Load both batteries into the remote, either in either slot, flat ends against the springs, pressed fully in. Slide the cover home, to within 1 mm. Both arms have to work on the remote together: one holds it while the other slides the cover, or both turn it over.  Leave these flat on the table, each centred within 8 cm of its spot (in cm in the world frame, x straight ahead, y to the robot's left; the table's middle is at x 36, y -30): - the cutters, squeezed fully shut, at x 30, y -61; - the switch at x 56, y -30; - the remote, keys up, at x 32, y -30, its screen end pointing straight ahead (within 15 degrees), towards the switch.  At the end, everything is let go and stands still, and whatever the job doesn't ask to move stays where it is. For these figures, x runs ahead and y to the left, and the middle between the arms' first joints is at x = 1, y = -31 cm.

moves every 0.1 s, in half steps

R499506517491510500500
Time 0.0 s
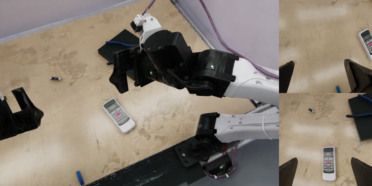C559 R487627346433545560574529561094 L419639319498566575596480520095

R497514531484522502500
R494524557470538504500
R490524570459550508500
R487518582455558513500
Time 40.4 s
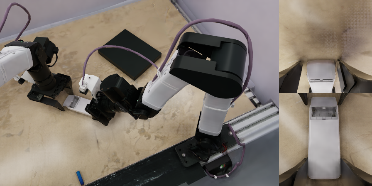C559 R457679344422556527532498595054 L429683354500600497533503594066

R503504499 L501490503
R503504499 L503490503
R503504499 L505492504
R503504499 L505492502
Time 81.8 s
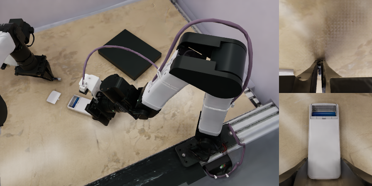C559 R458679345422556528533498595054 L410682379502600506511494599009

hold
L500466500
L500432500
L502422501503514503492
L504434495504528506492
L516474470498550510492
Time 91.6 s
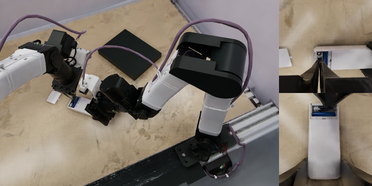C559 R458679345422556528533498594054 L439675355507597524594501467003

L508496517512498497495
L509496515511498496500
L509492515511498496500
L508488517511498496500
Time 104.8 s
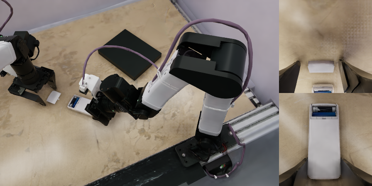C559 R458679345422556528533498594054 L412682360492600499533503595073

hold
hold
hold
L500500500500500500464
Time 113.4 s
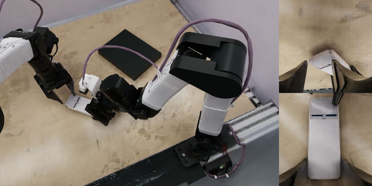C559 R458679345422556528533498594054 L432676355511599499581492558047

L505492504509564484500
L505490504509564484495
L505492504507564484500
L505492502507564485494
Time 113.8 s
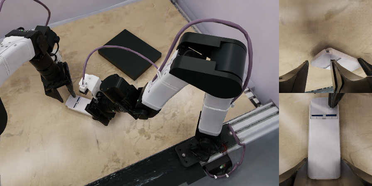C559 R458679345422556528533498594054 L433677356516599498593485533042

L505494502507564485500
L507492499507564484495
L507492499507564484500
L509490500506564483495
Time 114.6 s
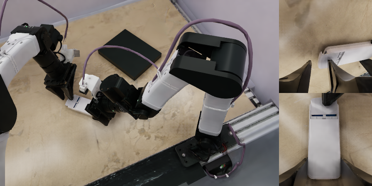C559 R458679345422556528533498594054 L433678356524597491595475481033

L511490496503534488500
L509490495501520492500
L508488497501512492500
L507490499501508494500
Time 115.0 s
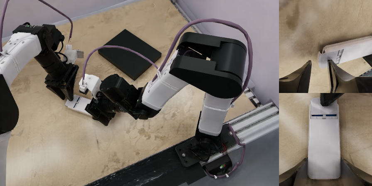C559 R458679345422556528533498594054 L433678356525596489592473472033

L509490500501506494500
L509490500501504494500
L506492501
L504496500
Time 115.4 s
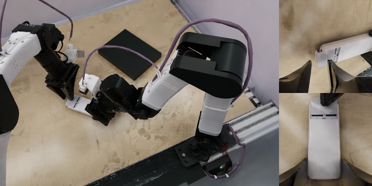C559 R458679345422556528533498594054 L434676355527596489591471470033

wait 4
L501508498
L501514498
L502518496
L501524494
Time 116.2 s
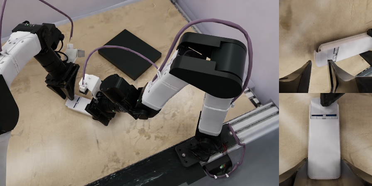C559 R458679345422556528533498594054 L434677355528595488590470470033

L500528491
L501526494
L501518498
L500510500
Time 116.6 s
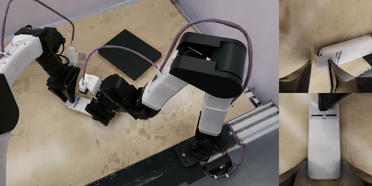C559 R458679345422556528533498594054 L434679354528595487590470470033

L501508498
L501508498
L501508498
L499508497
L498508499
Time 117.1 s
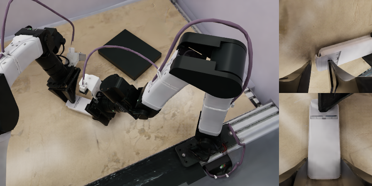C559 R458679345422556528533498594054 L435680354529595487590469470033

L497506501
L497506501
L497506501
L501506498
L507504494499500502500
L512504492
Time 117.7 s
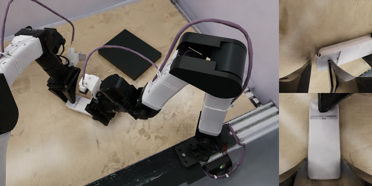C559 R458679345422556528533498594054 L435680354529595488590469470033

L517502490498500499500
L523502488496500498495
L526502485497500497495
L529500484495500496495
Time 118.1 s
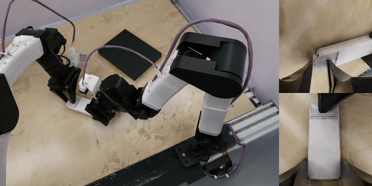C559 R458679345422556528533498594054 L436680354529595488590469469028

L532500483495500496500
L537498481492500490500
L540494479488500482500
L540496479488498484500
L545492478487498479500
L550490476485498474500
L553490474484498471500
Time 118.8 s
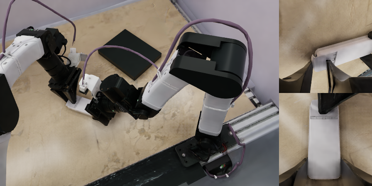C559 R458679345422556528533498594054 L436679354529595488590468469027

L559486472482498466500
L564486470480498462500
L558486469480500467500
L555486470479500469500
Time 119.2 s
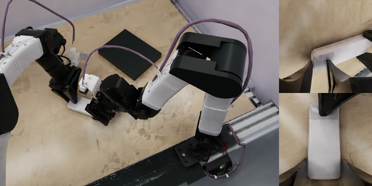C559 R458679345422556528533498594054 L438679353534593487588463470027

L555488470480500471500
L555488470480500471500
L555488470482498472500
L555488470482498472500
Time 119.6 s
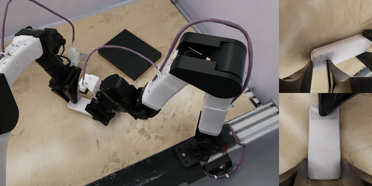C559 R458679345422556528533498594054 L438679353535593486588462470027

L555488470481498474500
L555488470481498474500
L555488470481498474500
L538490480489498486500
L521492487495498498500
L504492495500498509500
L489492504507498519500
L487466505507500519500
L485440504506500516500
L459434488504498511500
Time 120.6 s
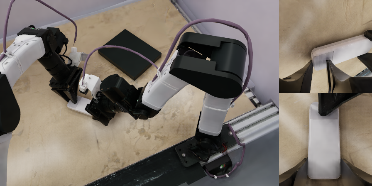C559 R458679345422556528533498594054 L437678354530595487589468469027

L438432472504498506500
R502476496498498499490 L420440449519500511508
R502450495496498498490 L406440436538504517508
R505436494472500494490 L415438440562510523512
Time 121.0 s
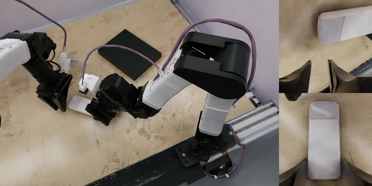C559 R460679344425560527533498594054 L428673341526596487590471468034

R499426493452500494490 L434434466584516527507
R487418494433502498490 L459440479594518529510
R478410486424502503490 L474450484595518532506
R477406474419500505490 L498454486593518533510
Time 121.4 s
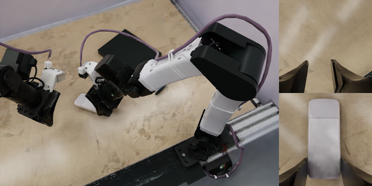C559 R464674345436575512540520589054 L423666327515597521589496454045

R475404467418500507490 L514452489593516533507
R472404465416498511490 L527448494594514531510
R471404467415498513490 L533446495594510529506
R471402467417500513490 L540444498593506528510
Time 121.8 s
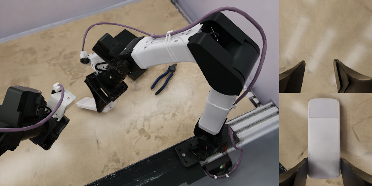C559 R466668342442580485549548573054 L430663318510584554579527444056

R473400468417500513490 L544442500593502527507
R475398467417500513490 L547440503593498522510
R474394471418500516490 L547438503594494520506
R475392473418502516490 L550434505596490517510
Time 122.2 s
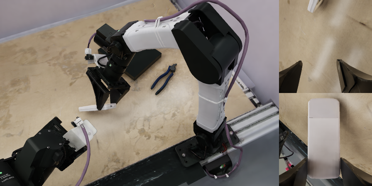C559 R468662338448574457558567546054 L441662312510560579564557449067

R477392474419504519490 L552428506597490513507
R481392474419506519490 L547426512589488507508
R485394476419508519490 L539424515582486502500
R485398480428508518490 L526422525569484494505
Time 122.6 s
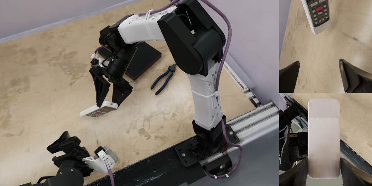C559 R470656334451556433566574514054 L451661310512532594551579467075

R482404486437508522490 L516424527559484487500
R478414495453508527490 L505432522542484484500
R476422500465508530490 L498438514531486481500
R472434509480510530490 L491444509521488479500
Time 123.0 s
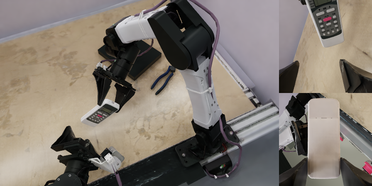C559 R472650330452540422570571494054 L454656313511515598551584482077

R467442514492510533490 L489460506514488482500
R466450518498510534490 L488474503510490487500
R465454519502510534490 L488480501507490490500
R464456521504510535490 L490486502506492492500
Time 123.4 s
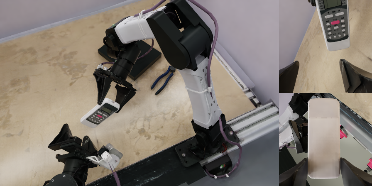C559 R472649330452537420570571491054 L453652314508510599556582487077

R464458521505510533490 L493492501502494495500
R467462520506508531490 L497496501
R474468515504508526490
R483474510502506521490
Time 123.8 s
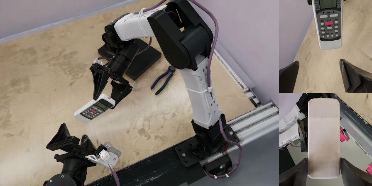C559 R469646332447533422563577490054 L452651314506509599558581489077

R489482504501504513490
R496486500502502510490
R498490499
R501494498
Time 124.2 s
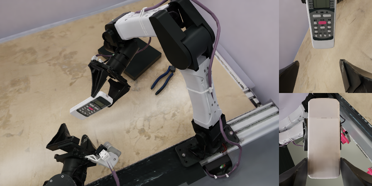C559 R468644333443530423558581489054 L452651314506509599558581489077

R503498497
R503504497
R503506497
R503504497
R503504497
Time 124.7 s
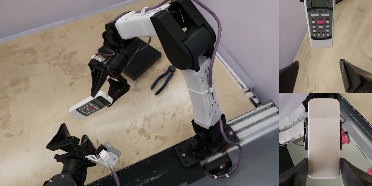C559 R468643333443530424557581490054 L452651314506509599558581489077

R503504497
R503504497
R503504497
R503504497
R503504497
R503504499
R503504497
R503504499 L503500528504506500500
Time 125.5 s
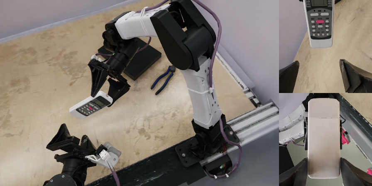C559 R468643333443530424557581490054 L452652314506509599558581489077

R503504499 L504504550508508497500
R503504499 L505504553508510497500
R503504499 L509498552511512496500
L520482544513514490500
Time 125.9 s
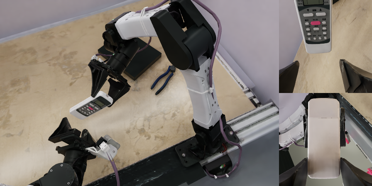C559 R468643332443530423557581490054 L451655321508509599557582488077

L520480544515514491500
L517480540515512491500
L517478532512510492500
L516478527511508494500
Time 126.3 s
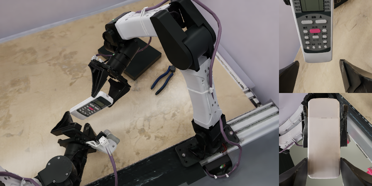C559 R468644332444531423558581490054 L452656325512507599558581488077

L515476524510506493500
L512480527509504495500
L507484527505502498500
L508486526505502498500
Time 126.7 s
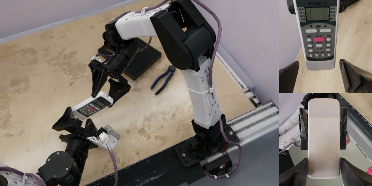C559 R468644332444531423558581490054 L453654328513505599560579488077

L509488519
L508494512
L505496509
L503496508
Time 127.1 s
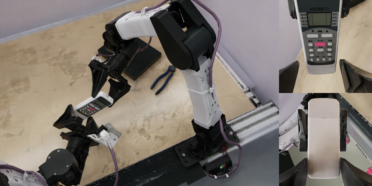C559 R468644332444531423558581490054 L454654329514504599560579488077

L501496507
L501496507
L501494507
L502492505
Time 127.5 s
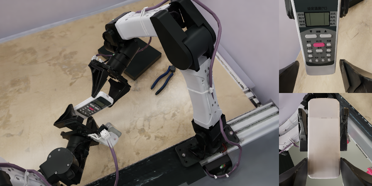C559 R468644332444531423558581490054 L454654330514504599559580488077

L501492503
L500494500
hold
hold
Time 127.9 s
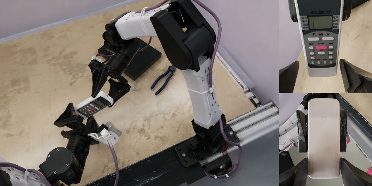C559 R468644332444531423558581490054 L454653330514503599560580489077

hold
hold
hold
L500502500499500502466
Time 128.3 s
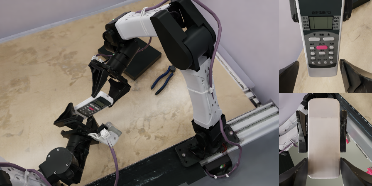C559 R468644332444531423558581490054 L454653330514503599560579489073

L500502500499500502466
L500502500499500502474
R501504498 L496498498500498500489
R501504498 L496498500500498500489
R501504498 L496498500500498500489
R501504498
R501504498
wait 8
